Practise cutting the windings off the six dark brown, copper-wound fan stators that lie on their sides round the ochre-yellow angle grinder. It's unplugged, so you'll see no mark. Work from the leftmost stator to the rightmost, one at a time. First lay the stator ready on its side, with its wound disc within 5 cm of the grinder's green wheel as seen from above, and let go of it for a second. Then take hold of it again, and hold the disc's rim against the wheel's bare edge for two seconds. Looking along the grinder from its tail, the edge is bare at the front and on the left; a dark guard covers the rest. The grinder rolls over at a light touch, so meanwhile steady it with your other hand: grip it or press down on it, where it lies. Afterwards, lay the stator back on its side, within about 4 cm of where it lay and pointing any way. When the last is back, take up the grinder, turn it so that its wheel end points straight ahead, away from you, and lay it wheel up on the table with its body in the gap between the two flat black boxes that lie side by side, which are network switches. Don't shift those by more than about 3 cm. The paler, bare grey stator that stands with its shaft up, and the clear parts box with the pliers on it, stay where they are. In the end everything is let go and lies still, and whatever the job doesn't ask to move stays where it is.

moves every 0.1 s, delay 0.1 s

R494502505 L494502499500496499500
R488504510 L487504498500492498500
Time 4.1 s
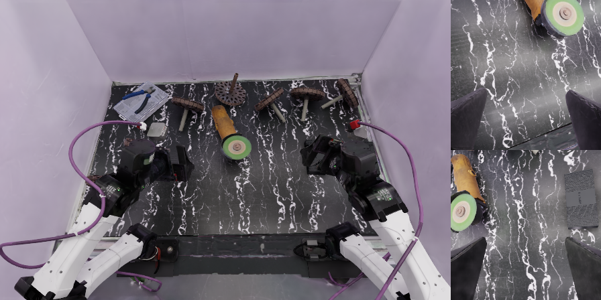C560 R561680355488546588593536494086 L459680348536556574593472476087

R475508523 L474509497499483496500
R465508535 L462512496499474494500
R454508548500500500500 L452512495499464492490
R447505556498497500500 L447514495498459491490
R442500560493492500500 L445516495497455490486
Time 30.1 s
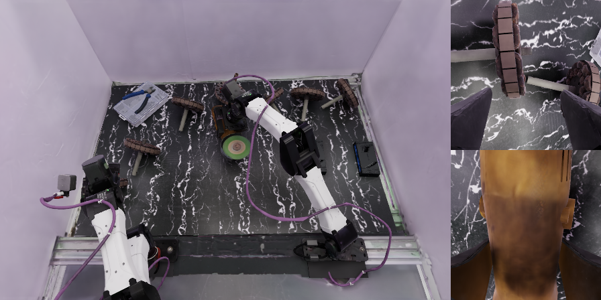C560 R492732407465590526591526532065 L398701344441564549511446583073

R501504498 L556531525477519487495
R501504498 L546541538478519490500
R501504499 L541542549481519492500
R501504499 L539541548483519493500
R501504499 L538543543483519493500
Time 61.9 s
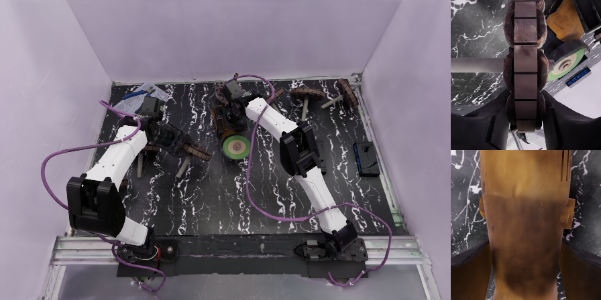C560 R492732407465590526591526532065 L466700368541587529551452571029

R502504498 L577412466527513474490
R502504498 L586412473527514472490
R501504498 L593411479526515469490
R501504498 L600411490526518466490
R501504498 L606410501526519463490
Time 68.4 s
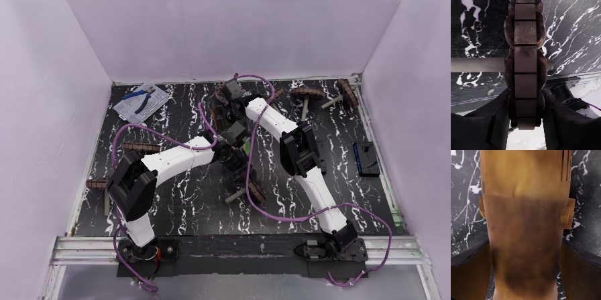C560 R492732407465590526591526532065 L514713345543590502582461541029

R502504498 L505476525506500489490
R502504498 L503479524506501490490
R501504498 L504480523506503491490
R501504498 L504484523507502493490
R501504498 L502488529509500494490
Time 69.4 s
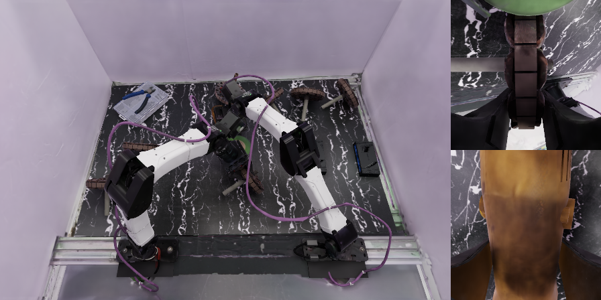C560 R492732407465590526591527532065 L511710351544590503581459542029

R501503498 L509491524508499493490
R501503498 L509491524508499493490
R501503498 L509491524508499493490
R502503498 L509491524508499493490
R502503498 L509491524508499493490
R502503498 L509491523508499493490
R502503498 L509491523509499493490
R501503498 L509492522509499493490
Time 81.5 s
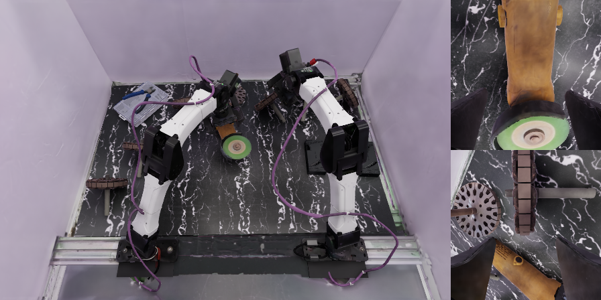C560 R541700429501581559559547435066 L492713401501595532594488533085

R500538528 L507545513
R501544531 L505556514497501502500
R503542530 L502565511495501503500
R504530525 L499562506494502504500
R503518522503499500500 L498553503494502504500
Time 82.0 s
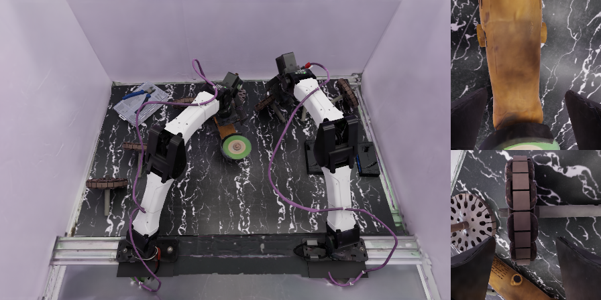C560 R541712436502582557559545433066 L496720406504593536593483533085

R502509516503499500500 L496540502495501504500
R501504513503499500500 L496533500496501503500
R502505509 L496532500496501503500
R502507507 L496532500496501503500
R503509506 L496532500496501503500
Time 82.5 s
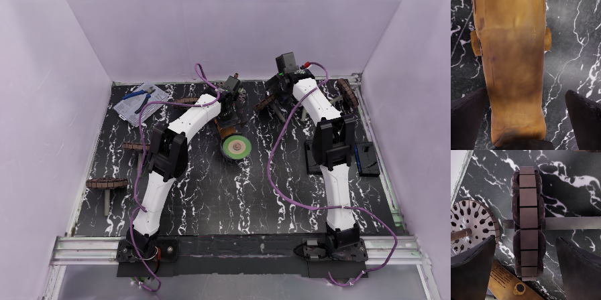C560 R541713439501581558559547434066 L496724407504594535593484532086

R503510506 L496532500496501503500
R503509505 L496530500496501503500
R502507504 L497522500497501502500
R501503501 L496508499
L496496498
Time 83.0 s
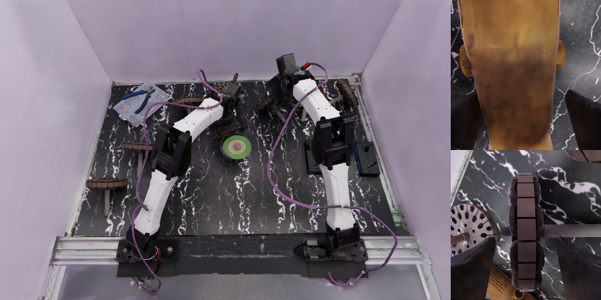C560 R541715441502581559559547434066 L496733407502595532594487532086

L496492499
R499501498 L497492498
R500501498 L498492498
R500501498 L499492497
R500501498 L499492497
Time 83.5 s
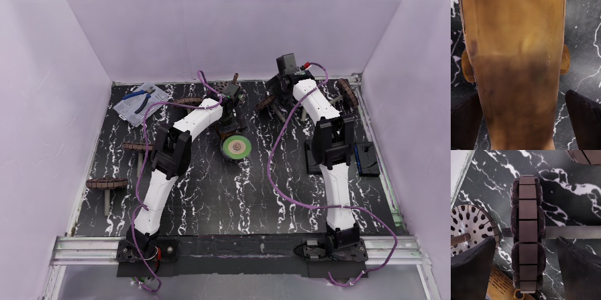C560 R541715441501580559559547435066 L495734407502595532594488532086

R500501498 L499492498
R500501498 L500492499
R500501498 L500492500
R500501498 L501492501
R500501498 L501493502
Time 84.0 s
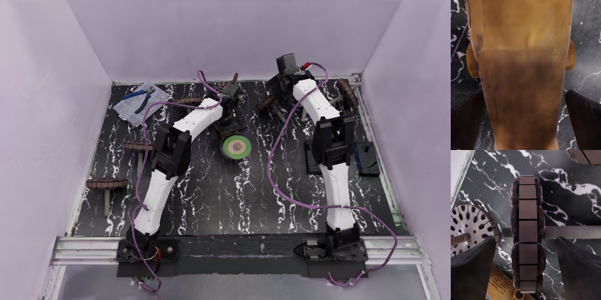C560 R541715441501580559559547435066 L495734406501595530594489532086

R500501498 L501496502
hold
L501502501
L501502501
L501502501
R499499499500500500460 L501502501500499500460
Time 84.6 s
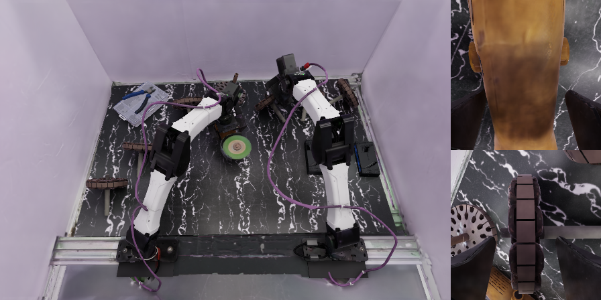C560 R541715441501581559560547435066 L495732407502595531594488532086

R500499499500500500460 L501502501500500500460
R500499499500500500460 L501502501500500500460
R500499499500500500472 L503501502501500499460
R500499499500500500472 L504501502500500499460
R500499499500500500472 L503501502500500499460
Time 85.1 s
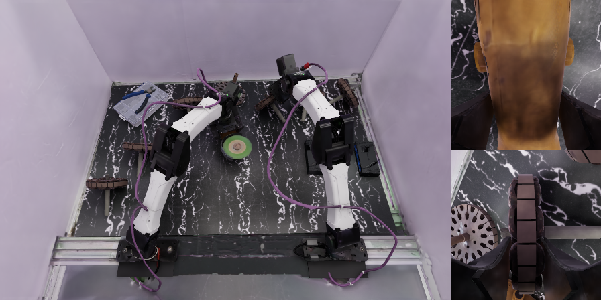C560 R541715441501581559559547435029 L494732406501595531594489532065

R496474509509500503490 L503503502
R492449520518501506490 L503505502
R489418528527501510490 L503505502
R487386536536501513490 L502505502
R485355536542499515490 L502505502
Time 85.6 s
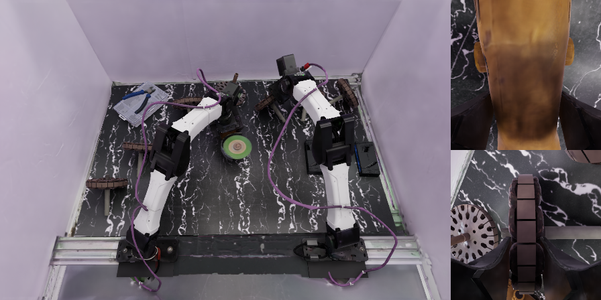C560 R541715441501580560559548435029 L494732406501595531594489532065

R482325536547497517490 L502505502
R480317527548487516490 L502505502
R479310518549477514490 L502505502
R480311503551468514490 L502504502
R483307488552463513490 L502504502
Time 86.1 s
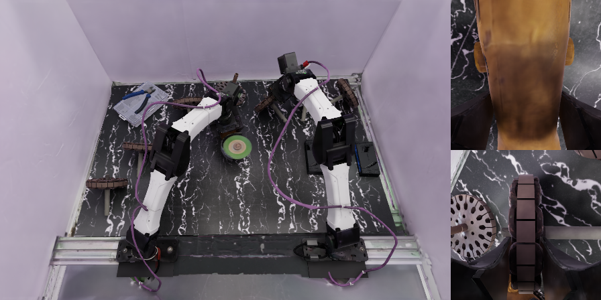C560 R540714439495582557566546440029 L494732406501595531594489532065

R487308468552461512490 L502504502
R488308455551459512490 L502504502
R485319446550458514490 L502504502
R480337440546457515490 L502504502
R476363433540456516490 L502504502
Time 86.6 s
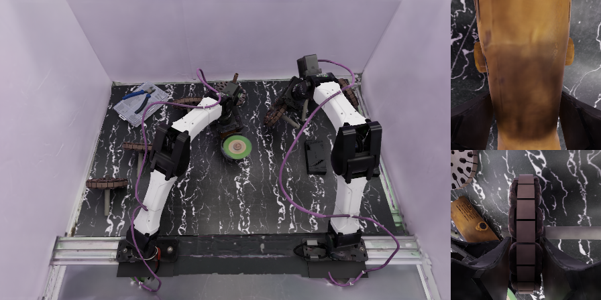C560 R545702417474582551582546467029 L494732406501595531594489532065

R474389428534456516490 L502504502
R471411425528456516490 L502504502
R470425424525456517490 L502504502
R464432427523456518490 L502504502
R457435430523456521490 L502504502
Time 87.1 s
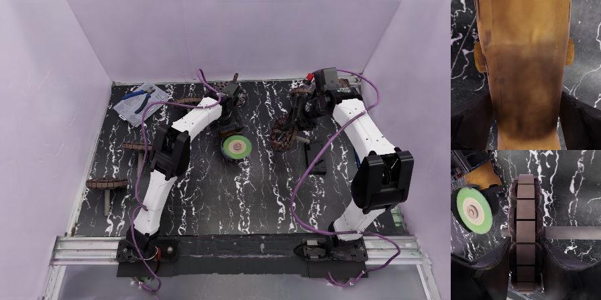C560 R546695385455582536588548502029 L494732406501595531594489532065

R448438437522457523490 L502504502
R442444441520457525490 L502504502
R435451451517459526490 L502504502
R434458461514461527490 L502504502
R436464476513467527490 L502504502
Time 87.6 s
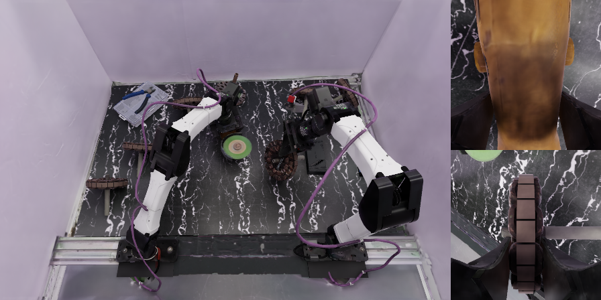C560 R538698363444581516579547538029 L494732406501595531594489532065

R438467489513471528490 L502504502
R445475500512480528490 L502504502
R450483508510487528490 L502504502
R458486509508492527490 L502504502
R464484507506493526490 L502504502
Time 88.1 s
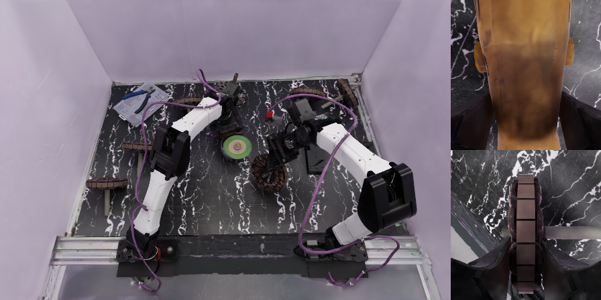C560 R530707356440580505568547556029 L494732406501595531594489532065

R465476508505494526490 L502504502
R465470509506494526490 L502504502
R464470511506494526490 L502504502
R464472511506494526490 L502504502
R469483508503495521490 L502504502
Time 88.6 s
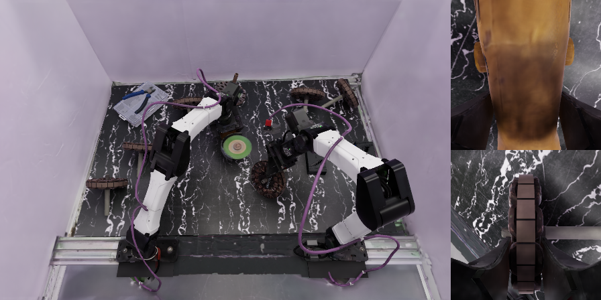C560 R530715356440580505568548556029 L494732406501595531594489532065

R474494505501496517490 L502504502
R482497502499497510490 L502504502
R489501501497498504490 L502504502
R493501502497498500540 L502504502
R497502504496499496540 L502504502
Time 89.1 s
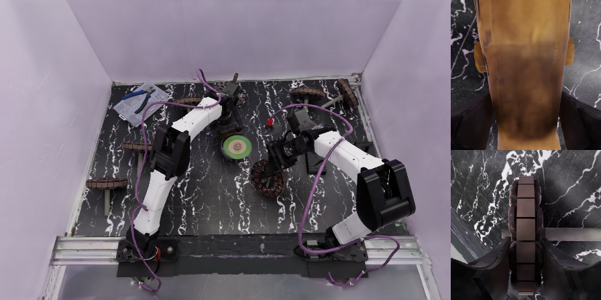C560 R530715356438578506567549555029 L494732406501595531594489532065

R497501504496499496540 L502504502
R498498505498500497512 L502504502
R497496505499500499508 L502504502
R496496505500499500505 L502504502
R496496505 L502504502
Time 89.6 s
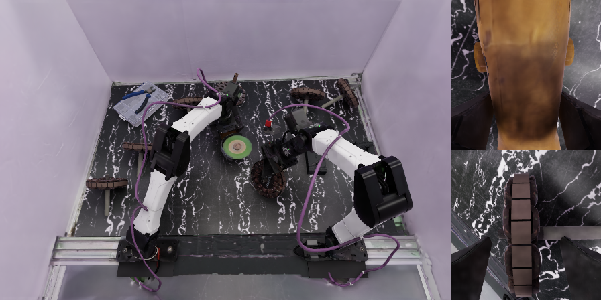C560 R530717356441580503569549554076 L494732406501595531594489532065

R495495505 L502504502
R496496505 L502504502
R497498503 L502504502
L502504502
L502504502
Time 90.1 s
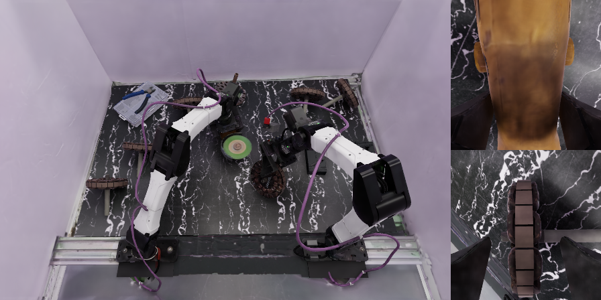C560 R529715357440580503568548554076 L494732406501595531594489532065

L502504502
L502504502
L502504502
R501498498500499501479 L502504502
R504498496500498501479 L502504502
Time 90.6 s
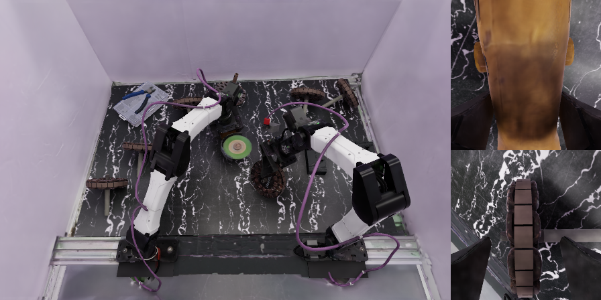C560 R529716357441580503568548555073 L494732406501595531594489532065

R504498496500499501473 L502504502
R503498497500499501488 L502504502
R501497497500500501492 L502504502
R501497498 L502504502
R501497498 L502504502
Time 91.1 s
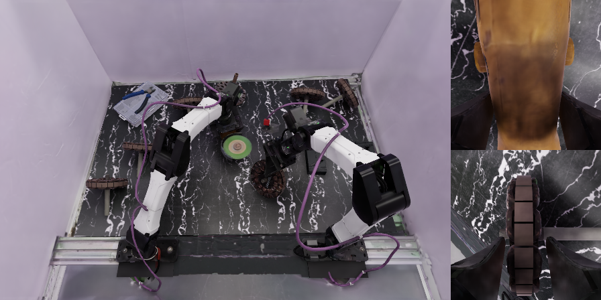C560 R530716356441581502568548556045 L494732406501595531594489532065

R501497498 L502504502
R501497498500500501460 L502504502
R501497498500500501460 L502504502
R501497498500500501468 L502504502
R502498499500501500472 L502504502
R502498499500501500472 L502504502
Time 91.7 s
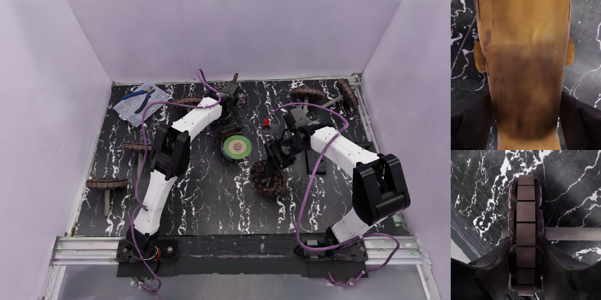C560 R529716356440580501567549556029 L494732406501595531594489532065

R502498499500501500472 L502504502
R490477502503499510490 L502504502
R478456504505498519490 L502504502
R478457504505498519490 L502504502
R478457504505498518490 L502504502
R476458503505497518490 L502504502
R476458503505497518490 L502504502
R481458499503498511490 L502504502
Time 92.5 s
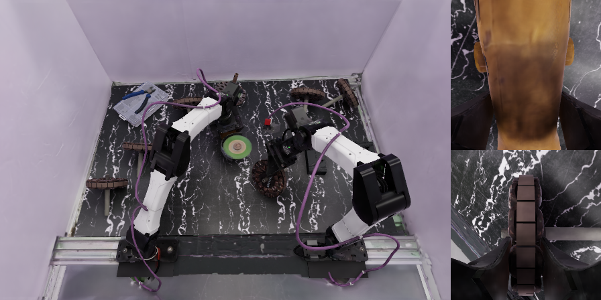C560 R530716356440580501567549556029 L494732406501595531594489532065

R486457496501499504490 L502504502
R486458497501499504490 L502504502
R484461500502500505490 L502504502
R481466502503500509490 L502504502
R481468503503500510490 L502504502
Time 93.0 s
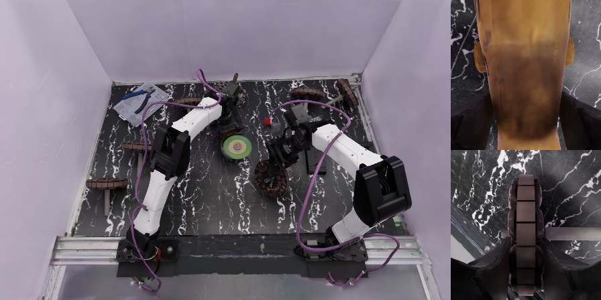C560 R532713355445584500570545555029 L494732406501595531594489532065

R480468503503500511490 L502504502
R479467504503500512490 L502504502
R477469508503499511490 L502504502
R476475512502499510490 L502504502
R476484513500499509490 L502504502
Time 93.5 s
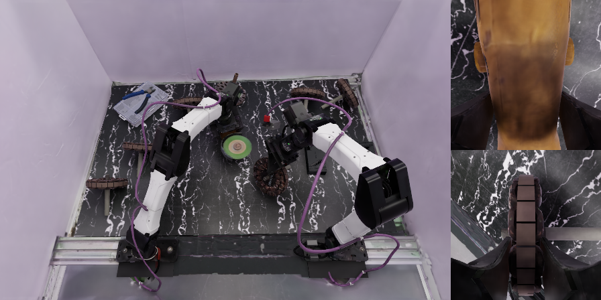C560 R530708356445583503570545555029 L494732406501595531594489532065

R478494512498498507490 L502504502
R478500514497498507490 L502504502
R476503517497497506490 L502504502
R476504522500498507490 L502504502
R477502525503497508490 L502504502
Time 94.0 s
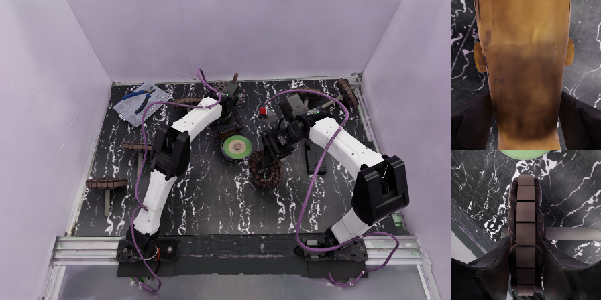C560 R526705360443582505570545556029 L494732406501595531594489532065

R480501520504498508490 L502504502
R483500517504498508490 L502504502
R486503511501498506490 L502504502
R489507505498498504490 L502504502
R489507505498498504490 L502504502
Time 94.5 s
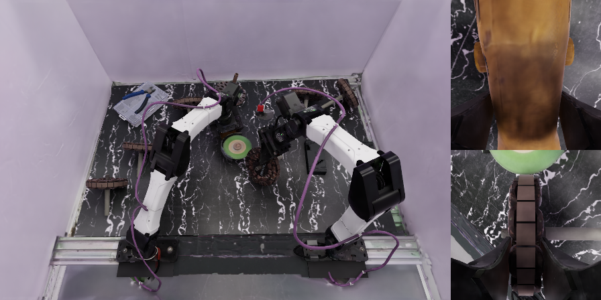C560 R524705363443582506570545556029 L494732406501595531594489532065

R489507505498498504490 L502504502
R490506505498498504490 L502504502
R490506506498498504490 L502504502
R490506506498498504490 L502504502
R490505506499498504490 L502504502
R491501506500498505490 L502504502
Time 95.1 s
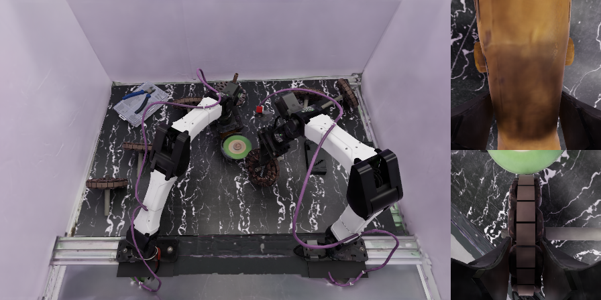C560 R524706362443582504570545555029 L494732406501595531594489531065

R491496506502498506490 L502504502
R492493505503498506490 L502504502
R492493505503498506490 L502504502
R492493506503498506490 L502504502
R492493505503498506490 L502504502
R492493505503498506490 L502504502
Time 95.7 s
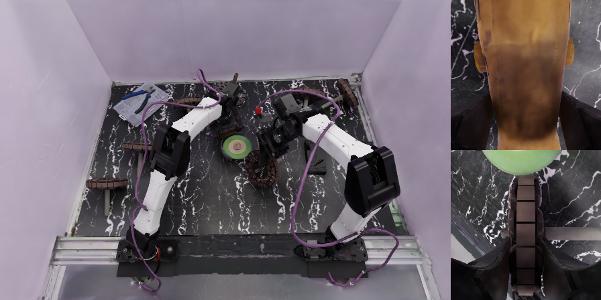C560 R524708362444583502570546554029 L494732406501595531594489531065

R492493505503498506490 L502504502
R492493505503498506490 L502504502
R492493505503498506490 L502504502
R492493505503498506490 L502504502
R492493505503498506490 L502504501
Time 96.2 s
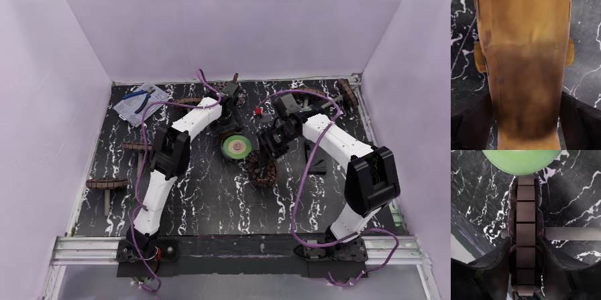C560 R524708362444583502570546554029 L494732406501595531594489531065

R492493505503498506490 L502504502
R492493505503498506490 L502504502
R492493505503498506490 L502504502
R492493505503498506490 L502504502
R492493505503498506490 L502504502
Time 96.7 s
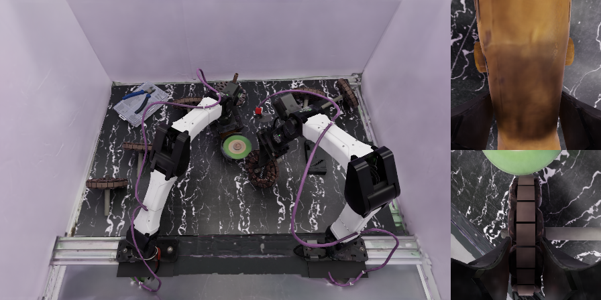C560 R524708362444583502570546554029 L494732406501595531594489531065

R492493505503498506490 L502504502
R492493505503498506490 L502504502
R492493505503498506490 L502504502
R492493505503498506490 L502504502
R492493505503498506490 L502504502
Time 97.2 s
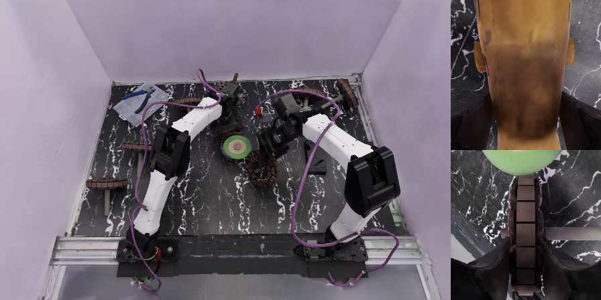C560 R524708362444583502570546554029 L494732406501595531594489531065

R492493505503498506490 L502504501
R492493505503498506490 L502504502
R492493505503498506490 L502504502
R492493505503498506490 L502504502
R507496487497500500490 L502504501
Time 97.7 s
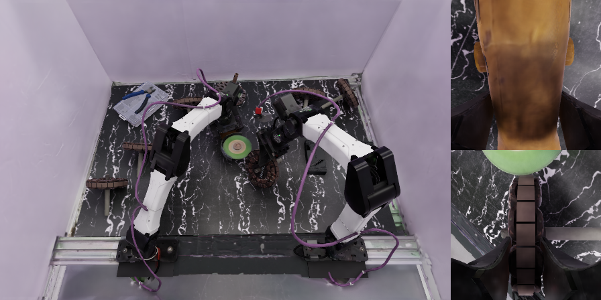C560 R524708362444583502570546554029 L494732406501595531594489531065

R522499469490501495490 L502504502
R537494463489507495490 L502504502
R551489456489514495490 L502503502
R566487467489522495490 L502504502
R573487478489528495490 L502504502
R568492508491532496490 L502504501
R560500533494533496490 L502504502
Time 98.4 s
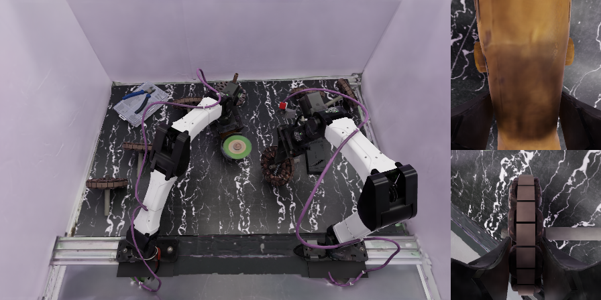C560 R539701363444582514579547539029 L494732406501595531594489531065

R548501552497534496490 L502504502
R539496568500535495490 L502504502
R531491582505537494490 L502504502
R528486588508539494490 L502503502
R520481589509541494490 L502504502
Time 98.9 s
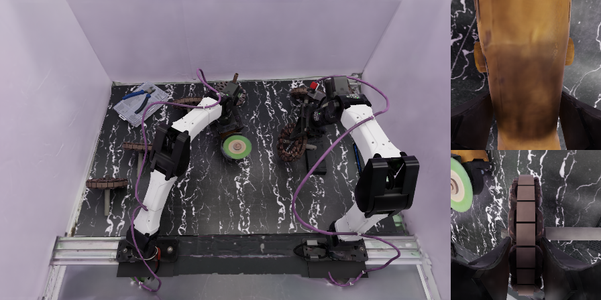C560 R553698385453581535587548507029 L494732406501595531594489531065

R513478589510542495490 L502504502
R506475590512543495490 L502504502
R501472592515543496490 L502504502
R498471590516543496490 L502504502
R500469590518545496490 L502504502
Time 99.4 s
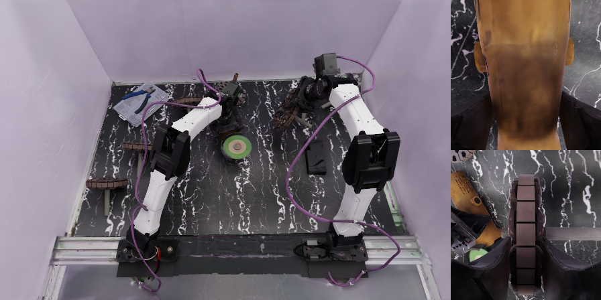C560 R551696414471581551585547474029 L494732406501595531594489531065

R505469586519544496490 L502504502
R512468580520544496490 L502504502
R518467569522541496490 L502504502
R521465561523538496490 L502504502
R523467550525531495490 L502504502
